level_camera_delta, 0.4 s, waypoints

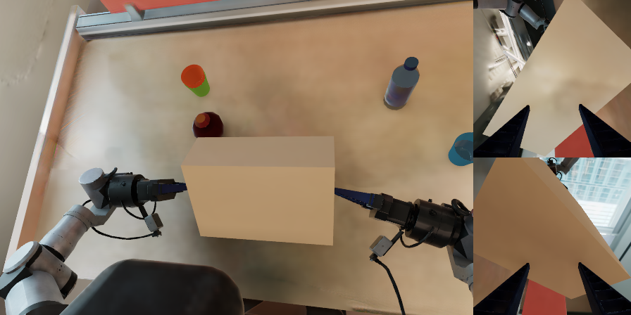R 48 789 159, -95 -2 31, -2 -99 -14, 70. L -301 790 190, 100 1 -6, 0 97 25, 71. Camera 993, -23 92 31, 97 24 0

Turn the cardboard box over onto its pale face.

R512505506491505502499 L521505509491498499499
